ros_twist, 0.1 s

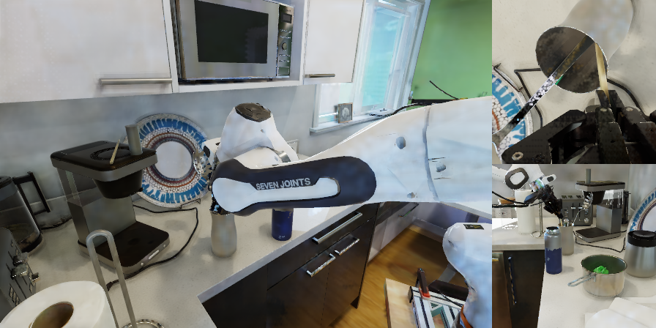R 664 49 191, 46 -24 -85, -26 88 -39, 6. Camera 324 543 550, 41 -84 -36, -90 -43 -1

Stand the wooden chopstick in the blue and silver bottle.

twist: {linear: {x: 0.000, y: 0.027, z: 0.114}, angular: {x: 0.00, y: 0.00, z: 0.00}}
gripper: {position: 0.000}
